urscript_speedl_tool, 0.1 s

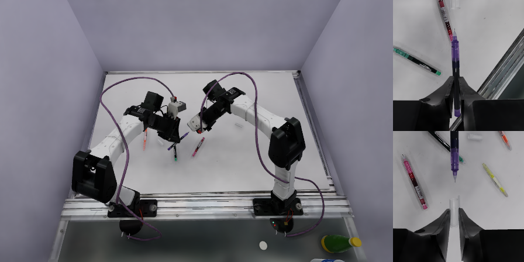R 5 808 486, -66 73 -17, -64 -43 64, 13. L -76 805 420, 65 75 14, 64 -44 -62, 9. Camera 951, 0 87 49, 100 0 0

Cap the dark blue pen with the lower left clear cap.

speedl(in_tool([0.020, 0.004, 0.017, 0.00, 0.00, 0.00]), a=5) # right
rq_move(255) # right
speedl(in_tool([0.000, 0.000, 0.000, 0.00, 0.00, 0.00]), a=5) # left
rq_move(255) # left
